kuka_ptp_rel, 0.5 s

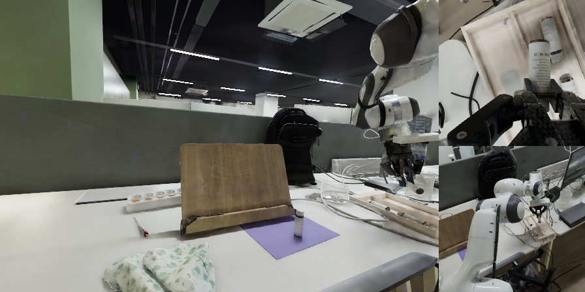R joints -39 55 -23 -69 6 113 -25, 375 -614 133, -29 -2 -96, 51 84 -17, 23. Camera 51 311 305, 92 -39 -10, -38 -92 5

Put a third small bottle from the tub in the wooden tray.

PTP_REL {A1 0.00, A2 0.99, A3 -1.22, A4 -0.21, A5 -4.40, A6 0.05, A7 -6.56}
GRIP(0.0)
